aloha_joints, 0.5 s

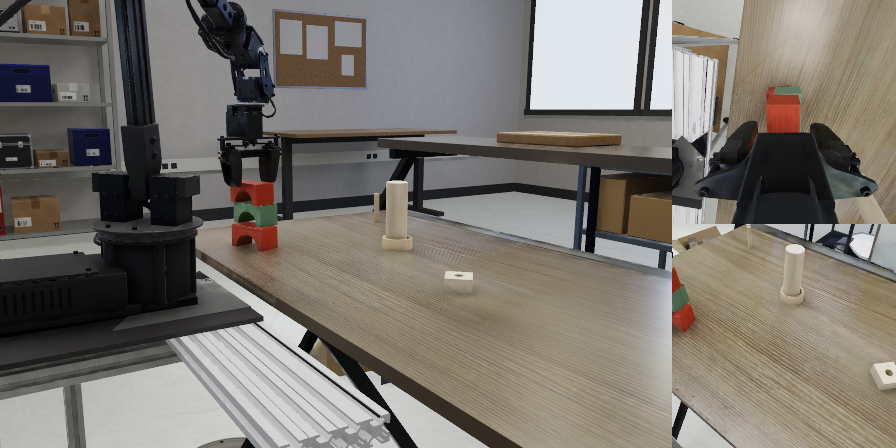R joints 43 -6 33 1 64 -62, 181 168 96, 0 1 -100, 97 25 0, 47. Camera -142 -599 186, 50 84 -19, 86 -51 0
[0.750, -0.111, 0.570, 0.012, 1.109, -1.087, 0.93]

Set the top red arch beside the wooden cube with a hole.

[0.748, -0.084, 0.600, 0.013, 1.050, -1.080, 0.81]
